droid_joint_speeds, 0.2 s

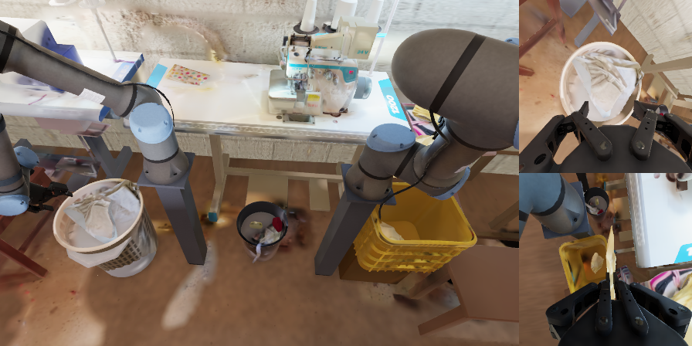R joints -126 -58 -141 -74 98 -118, 127 -566 894, 3 14 -99, 99 -15 0, 9. L joints 31 -136 -117 -39 78 85, -54 799 577, 37 -22 -91, 53 -75 39, 87. Camera -619 -2 1512, 65 3 -76, 7 -100 3

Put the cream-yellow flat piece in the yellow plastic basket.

[-0.87, -0.75, -0.29, 0.87, 0.09, -0.94, 1.00, 0.00, 0.00, 0.00, 0.00, 0.00, 0.00, 0.00]
